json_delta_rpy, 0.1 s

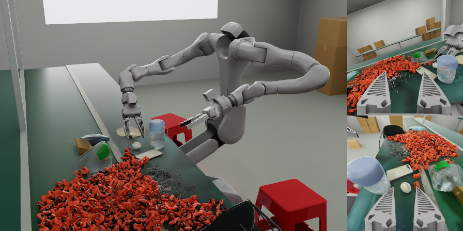R 537 18 66, 3 67 -74, 100 -5 -1, 71. L 363 268 191, 93 2 -36, -9 -95 -30, 119. Camera 958 1749 825, -32 -88 -34, -94 34 0

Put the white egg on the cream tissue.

{"right": {"position": {"x": -0.2, "y": -1.2, "z": 0.1}, "grip": 0.60}}
